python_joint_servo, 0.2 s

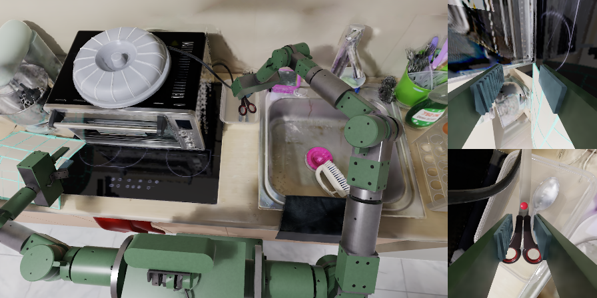R joints 34 89 -49 -56 157 56 3, 624 -111 79, 22 34 -92, 46 -86 -21, 28. L joints -1 17 -64 -141 93 -105 -145, 313 463 138, 86 -1 -52, -51 8 -86, 46. Camera 29 -117 891, 41 7 -91, 7 -100 -5
right.servo_j([0.589, 1.555, -0.860, -0.981, 2.745, 0.984, 0.048])
right.gripper.move(0.028)
left.servo_j([-0.024, 0.300, -1.110, -2.464, 1.629, -1.833, -2.525])
left.gripper.move(0.046)

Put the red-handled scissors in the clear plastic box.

right.servo_j([0.538, 1.530, -0.769, -0.971, 2.617, 1.003, 0.100])
right.gripper.move(0.000)
